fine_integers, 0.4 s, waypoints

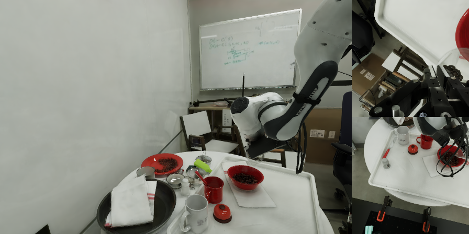R 491 -239 175, -18 -63 -76, 80 35 -48, 6. Camera 408 580 546, 55 -80 -24, -83 -55 -6
49069,-23883,17544,13673,24484,-10142,631

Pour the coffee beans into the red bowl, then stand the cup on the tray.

51830,-23425,15672,12826,20888,-13677,0
